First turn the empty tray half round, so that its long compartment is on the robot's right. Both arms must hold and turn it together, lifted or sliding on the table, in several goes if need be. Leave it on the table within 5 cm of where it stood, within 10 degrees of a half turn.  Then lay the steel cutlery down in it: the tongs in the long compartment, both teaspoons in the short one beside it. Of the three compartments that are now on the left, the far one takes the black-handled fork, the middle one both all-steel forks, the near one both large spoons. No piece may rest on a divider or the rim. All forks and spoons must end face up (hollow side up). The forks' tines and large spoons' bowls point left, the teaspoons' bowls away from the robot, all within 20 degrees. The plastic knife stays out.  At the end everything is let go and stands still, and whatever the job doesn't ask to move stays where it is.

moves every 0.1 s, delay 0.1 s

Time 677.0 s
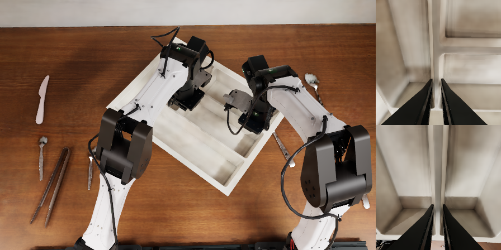C568 R548708328501600495566503575017 L500710350503600499575497434017

R467481461506534502490 L502481512505534497490
R464483463506534502490 L504481512506534496490
R462485464505534502490 L505481510505534496490
R459486467505534502490 L506480509505534496490
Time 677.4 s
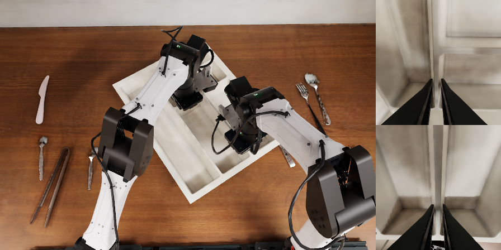C568 R539707314501600495587501549017 L501710350503600497548496413017

R458487469505535502490 L508479508505534495490
R455491471505536501490 L510480507506535494490
R453493472504537501490 L512480506506536494490
R464506480504530502490 L512492506505529494490
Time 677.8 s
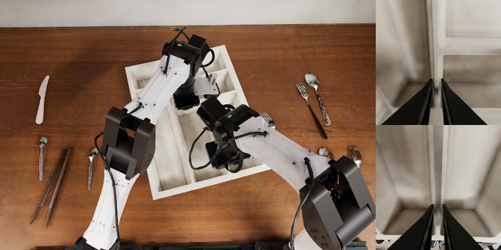C568 R525708303502600496598499518017 L501711350502600495517495402016

R476519489504523502490 L512505506505521494490
R488521495503515501490 L510510505504513494490
R494515495500509501490 L507511500501508495490
R496503496500506501490 L506503499501506495490
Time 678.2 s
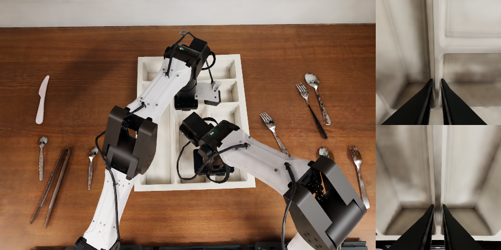C568 R520714302501600499600499503017 L502715351503600498503498400016

R497501496500505501490 L506502499500505496490
R497501496500505501490 L507502499500505496490
R497501496500505501490 L507501500500505496490
R497501496500505501490 L506502499499505496490
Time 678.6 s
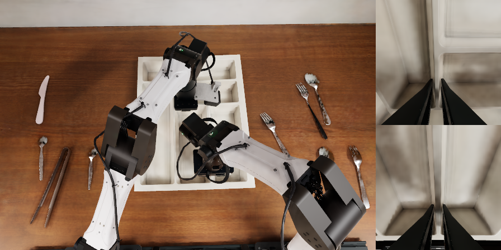C568 R520714302501600499600499503017 L502715351504600498503498400016

R497501496500505501490 L506502500499505496490
R497501496500505501490 L507501500500505496490
R497501496500505501490 L507502500500505496490
R497501496500505501526 L507502499499505496526
R497501496500505501526 L506502499499505496526
R497500496500504501519 L506501499499504496519
R496499497 L503500498499502498500
R496498498 L502499499
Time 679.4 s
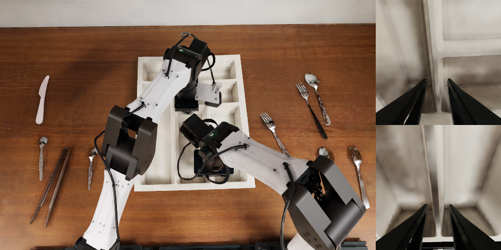C568 R520715301500600499600500498041 L504716351507600498498498400041

R497498498
R498482499 L500479500501499499500
R498466500 L500460501502499499500
R502449509502494502500 L493439498505493498500
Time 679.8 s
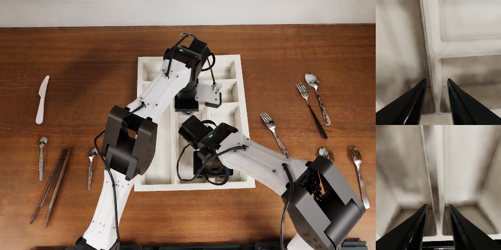C568 R521715299503600496600497498041 L503715350506600495497495400041

R500435524506488506500 L488425499510487496500
R513445540507474508500 L473433486509477497500
R529462552505463507500 L460442476508470497500
R536478555503454504500 L447461466505460499500
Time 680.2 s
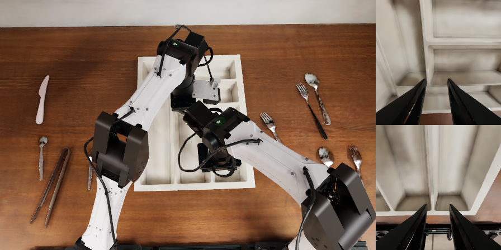C568 R527701306502600496599498513041 L499699343508600499510498400041

R533484555502447503500 L438476460502452501500
R516493553501443502500 L450487455499447502500
R505499552500442501500 L465490454500444502500
R488502551500442502500 L486493455500442503500
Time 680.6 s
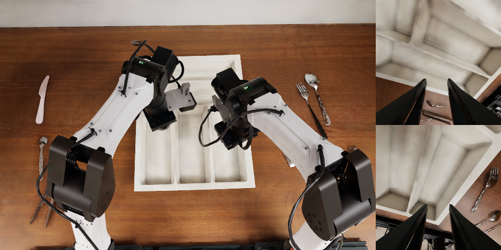C568 R534699322501600496582501557041 L483697327506600499553495415041

R479503551501444502500 L498495455500440503500
R468504550501445502500 L515498456501440504500
R461504548501446502500 L523500455500439504500
R458503544502451502500 L525500463502444504500
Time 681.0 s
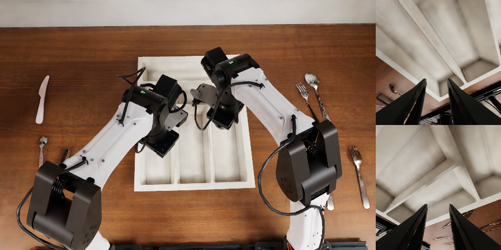C568 R526702338502600495543504590041 L487700309502600495588496453041

R457502538503455503500 L522499471503448504500
R465492530505464503500 L516496482504458503500
R471484526507471504500 L512494488505466502500
R483483518506481503500 L505491497506476501500
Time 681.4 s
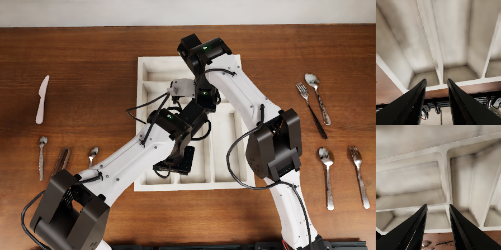C568 R513703347501600497507503600041 L494703299499600493600500490041

R491489512504488502500 L500490502506485501500
R498496505502493501500 L497489505506490501500
R500499504501495500500 L497489506506494500500
R501500502500496500500 L497488506506496500500
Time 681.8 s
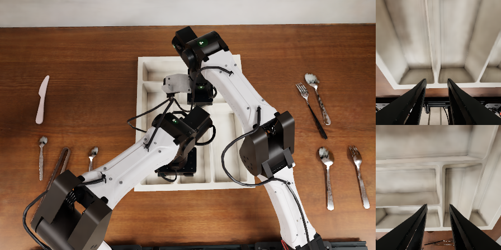C568 R511700349499600500499500600041 L495703298499600492600501500041

R501500502500497500500 L497488506506497500500
R500499503 L497490505505497500500
R500499503 L498494504504498501500
R500498502 L499498502
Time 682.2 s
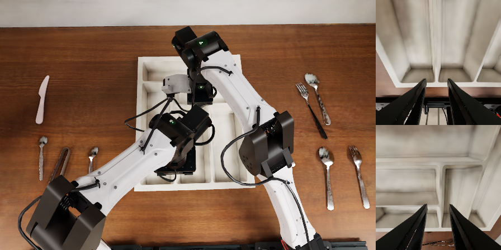C568 R511700350499600501497499600041 L494701299499600497600501503041

hold
hold
hold
hold
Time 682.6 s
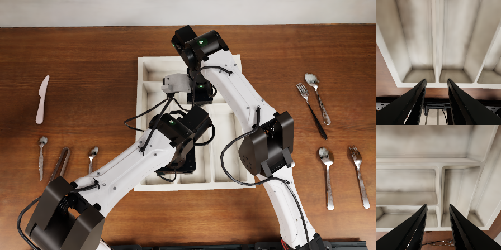C568 R511700350499600501496499600041 L494701299498600498600502504041

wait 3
R499511501 L499511502
R498523501499500499500 L497523503499501500500
R499532499497500498500 L495532501
R501536496496500497500 L493535498496501502500
R502537496496500497500 L494536498496501503500
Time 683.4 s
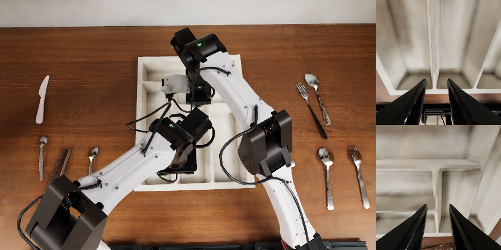C568 R509706352498600502496498600041 L496706301502600502600498503041

R503534495497500498500 L493535497495501503500
R503524494497500498500 L493525497495501503500
R504515493497500498500 L492517497495501503500
R503507495 L493512498496501502500
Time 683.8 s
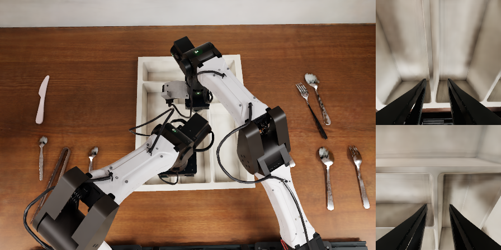C568 R509712352499600501496499600041 L496712301501600501600499503041

R503507495 L494512498496500502500
R503507494 L494512498496500502500
R503507495 L493512498496500502500
R502504496 L494510497497500502500
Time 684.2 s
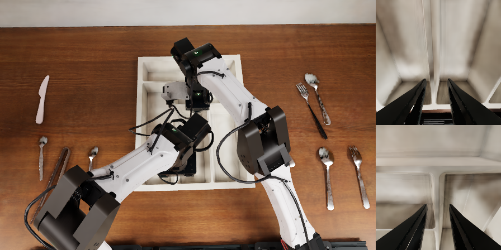C568 R510714351500600499496501600041 L495713301500600500600500503041

L497506498
L500502499
R500497500
R499496501
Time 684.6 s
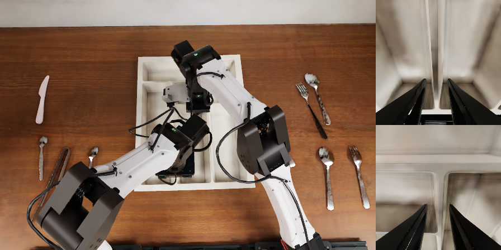C568 R510715350500600498496502600041 L494715300499600498600501502041

R499496501
R499496501
R499496501
R499496501
R499496501
R499496501
R499496501
R499496501
R499496501
R499496501
R499496501
R499497501
R499497501
R499497501
R499497501501500500460 L500500500500500500460
R500497501501500500460 L500500500500500500460
R499497500500500501483 L500500500500500500483
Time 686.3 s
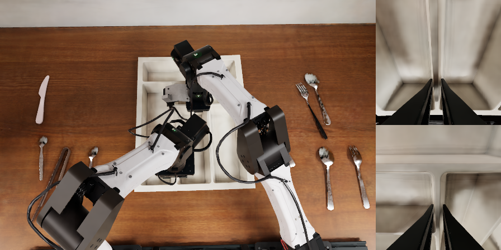C568 R510715351501600499496501600017 L494715300499600498600501502016

R499497500500500501483 L500500500500500500484
R499497500500500501483 L500500500500500500484
R499497500
R499497500
R500481500500501501490 L498482501500502500490
R500464500500503501490 L496463503501503499490
R503460503501514501490 L483463513502515499490
R504468508504524503490 L469473524503525499490
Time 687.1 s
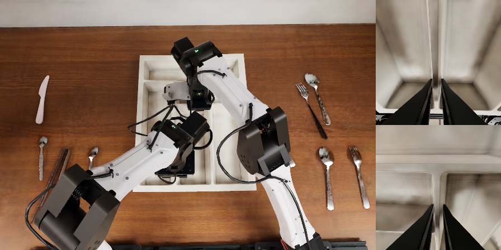C568 R511706350502600499500501600018 L493708300500600497600500499017

R506487505502532503490 L461487531502533500490
R509492501500535503490 L462491534502537500490
R512492499500537502490 L466492539502539499490
R514493499500538502490 L470494543502540499490
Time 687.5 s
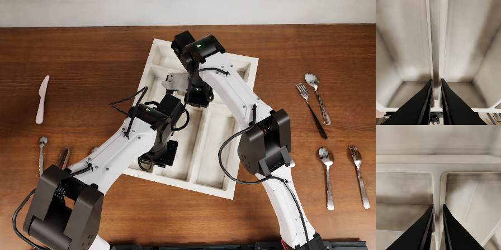C568 R512705350502600499531500595018 L480707309498600494595499469016

R513493498500538502490 L473495547503541498490
R511493496500538502490 L475495548503541498490
R509492494501538502490 L479495550502540498490
R507492494501537503490 L482495551502540498490
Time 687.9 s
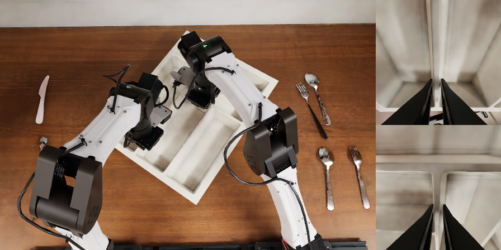C568 R516705349502600499564500577018 L470708323497600493577497436016

R505492494501537503490 L487495553502540497490
R504492494501537502490 L490496553502540497490
R503493493501537503490 L495497553502540497490
R502493494501537503490 L499498553501539496490
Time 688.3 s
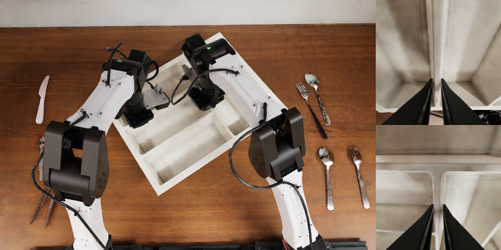C568 R518706347503600499588498548018 L466709339497600493548495413016

R500494493501537503490 L504497553502539496490
R498496493501538503490 L508496554503539495490
R497510494501531502490 L509504544504533496490
R496524495501525502490 L509513534505527496490
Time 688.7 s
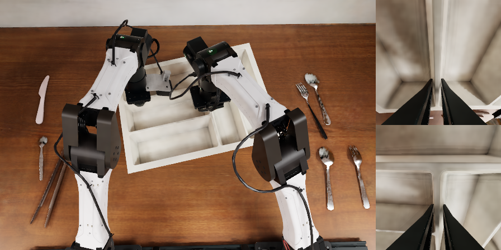C568 R519706345502600499599498514018 L467710356496600495514495401016

R496528495500516502490 L507514518504518496490
R499524496499511502490 L507511508502512496490
R501514497499507501490 L508505503501508496490
R503510496498504500490 L509504498499506496490
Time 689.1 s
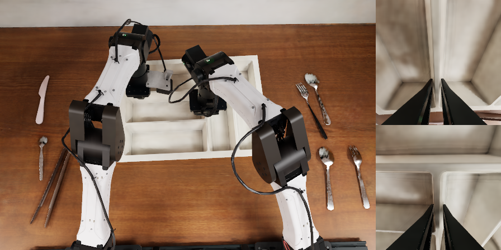C568 R517713345499600500600501503018 L466714361496600498503499400016

R503507497499503499490 L509503498499504496490
R504506497499503499490 L509503498499504496490
R504506498499503499490 L508503498499504496490
R504506498499503499490 L508503498499504496490
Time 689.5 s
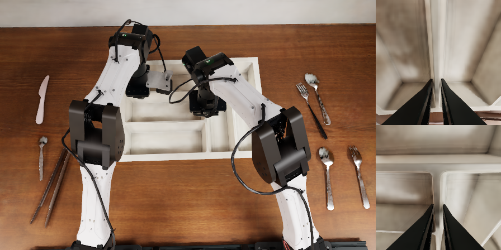C568 R517713344499600500600501502018 L466714361496600499502499400016

R504505498 L508503497499503496490
R504504498 L507503497499502496490
R504503499 L506503497499501496490
R503502499 L506503497499501496490
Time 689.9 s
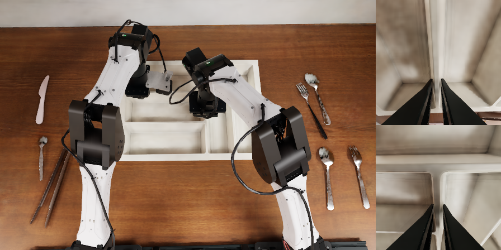C568 R516714344498600499600502501017 L466715361496600499500499400016

R503501499 L506502497498501497490
R503501499 L506502497498501497490
R502501499 L506502498499501497490
R502501500 L506502498499501497490
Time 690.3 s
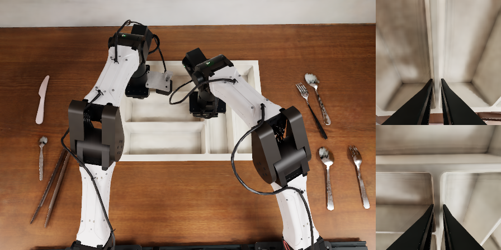C568 R517715344498600499600502500017 L466715361496600499500499400016

L506502498499500497490
L506502498499500497490
R501500501500499499525 L505502498499500497526
R501500501500499499525 L505502498498500497526
R500500501501499499519 L504502498499500498519
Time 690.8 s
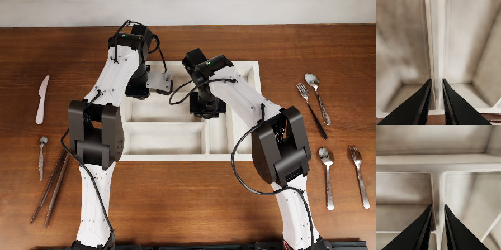C568 R517715344500600499600500500041 L468715361501600498499498400041

R498500501
L496499499500499504500
L495499500500499504500
R498479500500499502500 L495478501502499504500
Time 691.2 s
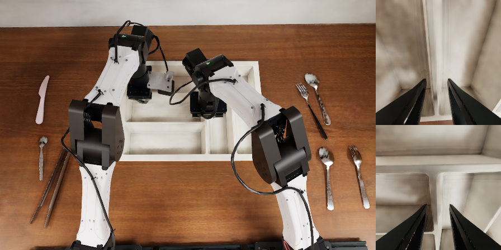C568 R518715344501600500600499500041 L469715361502600498499498400041

R498458501501499502500 L497456502503499503500
R493438503508504511500 L488437500508493500500
R489427505515508519500 L480429499514486498500
R489440494516513526505 L464443483513475496500
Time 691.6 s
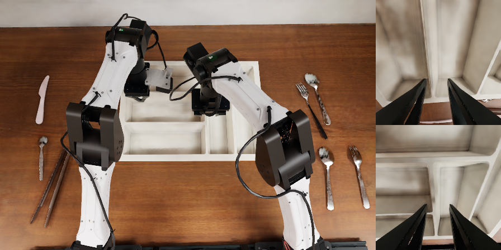C568 R518699343496600505600504498041 L467706358501600497501497400041

R493464485512517531505 L450455473513466495500
R497489476505519534506 L436471463511456493500
R497501471501518537500 L432484455508451491500
R494501468500515542506 L431489451507449490500
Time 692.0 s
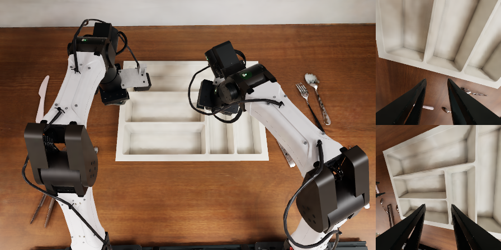C568 R516687340465588531590541487049 L448698347504600509539507408041

R492497465500512546500 L433489451508448490500
R492497463498507546506 L434487453509449490495
R491501461495502545500 L435488453510449491495
R491504462493496542506 L435489454511450491500
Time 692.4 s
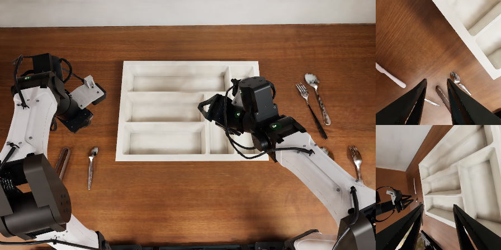C568 R515683333433556548558580488057 L423698330505598517582506443037

R492506462492492538500 L435492453511450491500
R493506463492488534506 L439504459510454491500
R493505463492485530500 L443515464510458492500
R492507464492482525505 L463522478508471494500
